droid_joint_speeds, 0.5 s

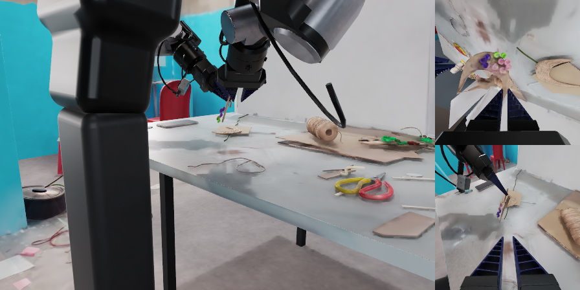R joints -25 -62 41 -142 -37 48 -67, 320 -34 152, 46 67 -58, 81 -58 -3, 21. L joints -32 60 -28 -103 92 54 -95, 419 115 130, 23 -67 -71, 46 72 -52, 12. Camera -375 -754 248, 64 74 -22, 76 -65 0

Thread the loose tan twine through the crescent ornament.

[-0.54, -0.11, 0.29, -0.06, -0.23, 0.49, -0.51, 0.79, 0.11, -0.03, 0.06, 0.12, 0.25, 0.08, 0.46, 1.00]
